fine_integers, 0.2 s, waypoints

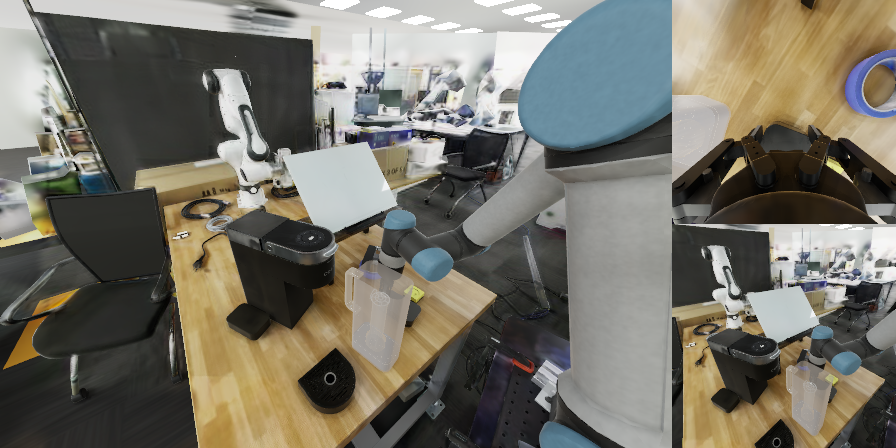R 489 -67 42, 5 2 -100, 38 -93 0, 70. Camera 241 422 620, 59 -64 -50, -74 -67 -1
48915,-6705,4156,-30724,-6049,-884,7038

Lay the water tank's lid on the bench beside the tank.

48831,-6647,2910,-30702,-6029,-836,3002
